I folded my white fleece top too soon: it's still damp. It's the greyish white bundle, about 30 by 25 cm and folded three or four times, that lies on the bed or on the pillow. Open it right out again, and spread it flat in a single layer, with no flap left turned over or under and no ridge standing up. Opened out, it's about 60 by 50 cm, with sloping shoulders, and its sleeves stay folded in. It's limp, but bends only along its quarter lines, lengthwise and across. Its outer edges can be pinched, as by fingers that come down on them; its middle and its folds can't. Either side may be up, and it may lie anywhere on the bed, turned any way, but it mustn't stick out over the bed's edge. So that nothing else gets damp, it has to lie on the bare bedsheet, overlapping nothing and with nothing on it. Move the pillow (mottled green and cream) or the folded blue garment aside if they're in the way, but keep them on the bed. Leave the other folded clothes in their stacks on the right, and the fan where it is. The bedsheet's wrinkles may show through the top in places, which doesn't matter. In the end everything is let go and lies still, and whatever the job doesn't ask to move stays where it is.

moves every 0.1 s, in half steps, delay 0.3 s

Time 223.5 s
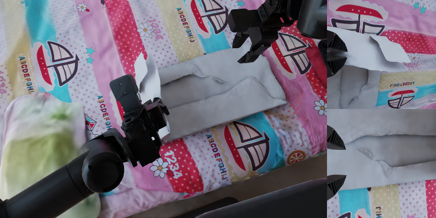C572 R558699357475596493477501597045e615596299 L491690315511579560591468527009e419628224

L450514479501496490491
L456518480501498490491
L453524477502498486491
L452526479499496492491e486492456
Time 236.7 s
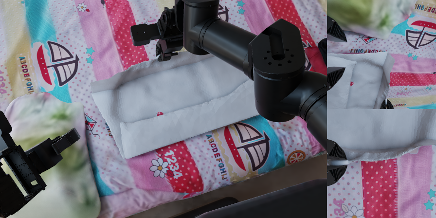C572 R498714363478597502471491595009e549614295 L440677289519581555586459531045e397591184

R497488495500498502516e526494514
R501470492498498502505
R512450490e582472538
R522464471
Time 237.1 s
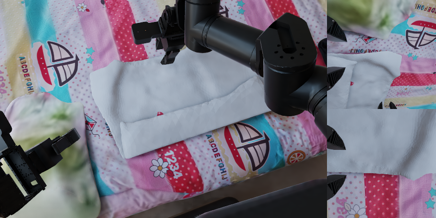C572 R498713364478598502471491595046e555613298 L440677289519581555586459531045e397591184

R534492448496496501500
R539510441494496501500
R540514443494496501500
R545516440494498501500
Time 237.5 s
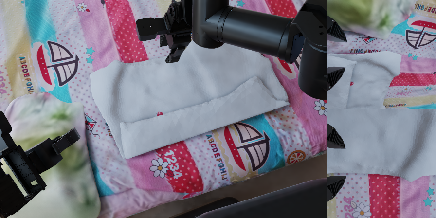C572 R503706361478598502472492596049e570609304 L440677289519581555586459531045e397591184

R544516444496498501500
R545516442494498501500
R547514440494498499500
R546514444494498499500
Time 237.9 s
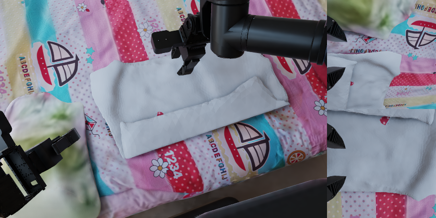C572 R512708351477597499470494595049e585609304 L440677289519581555586459531045e397591184

R542518443494498501500e555514480
R544522444494498501500e554516477
R540522447494498501500
R523512469
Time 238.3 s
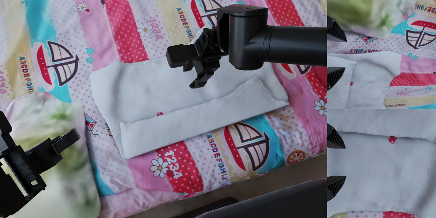C572 R522710341477597495469497595049e597609302 L440677289519581555586459531045e397591184

R508522483
R502532488
R504534488
R501528490
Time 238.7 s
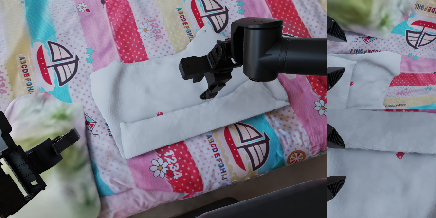C572 R528714334476597493469500595049e604610299 L440677289519581555586459531045e397591184

R501522492
R501520492
R501518492
R499518492
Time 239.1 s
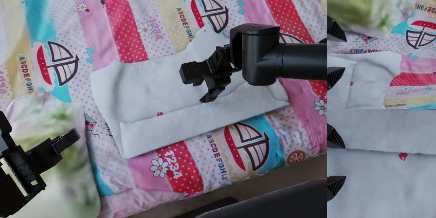C572 R529719333476597493469500595049e603613298 L440677289519581555586459531045e397591184

R499518492
R499516494
R499510494
R499504494
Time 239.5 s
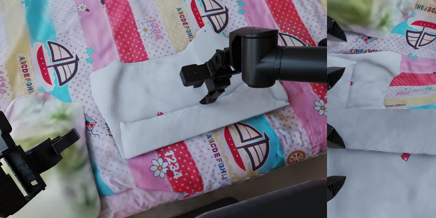C572 R529722332476597493469500595049e602614298 L440677289519581555586459531045e397591184

R499504494
R499504494
R499502494
R499502496
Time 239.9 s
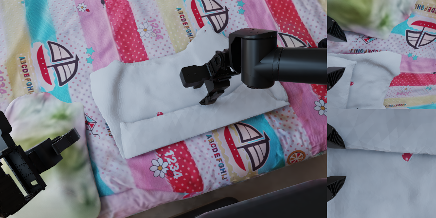C572 R530723332477597493469500595049e602615298 L440677289519581555586459531045e397591184

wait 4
R499504496
R501510494
R503512494
R503512496
R500514500
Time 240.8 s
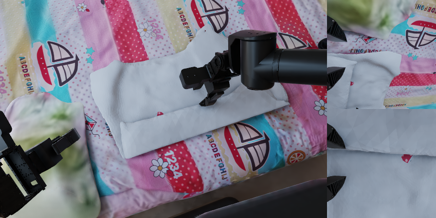C572 R529724331476597492469500595049e602615297 L440677289519581555586459531045e397591184

R500512500
R500500500
R500500500
hold
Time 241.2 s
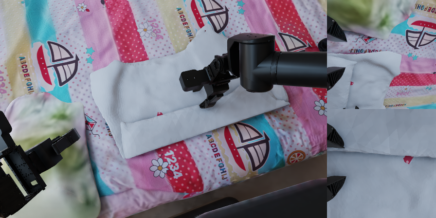C572 R529726331476597492468500595049e601617297 L440677289519581555586459531045e397591184

hold
R500500500500500500460
R500500500500500500460
R499500504502500500460
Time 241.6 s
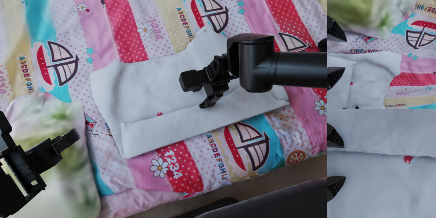C572 R529727331476597492468500595050e601617297 L440677289519581555586459531045e397591184

R503502508502500500475
R507506497498500500487
R509506493498502498491
R507506493498502498491
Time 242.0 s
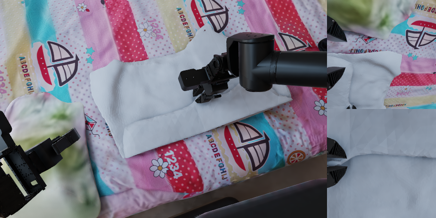C572 R528726331476597493468499595012e601616297 L440677289519581555586459531045e397591184

R507506493498500498491
R507506495
R507506495
R507504495
